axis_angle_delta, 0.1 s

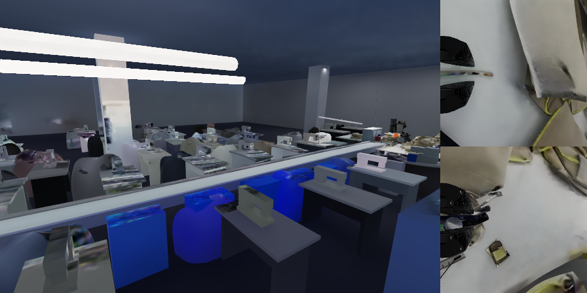R 588 -426 112, 32 -55 -77, -95 -22 -24, 20. L 242 266 26, 69 -25 -68, -34 -94 0, 21. Camera 5517 -7418 1355, -95 23 -21, 23 97 0

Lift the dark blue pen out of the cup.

right position: 0.2 -0.2 -0.1; rotation: 0.42 -0.82 -0.39 0.2; gripper: 1.9
left position: -0.1 0.0 0.7; rotation: 0.12 0.51 0.85 0.1; gripper: 2.8
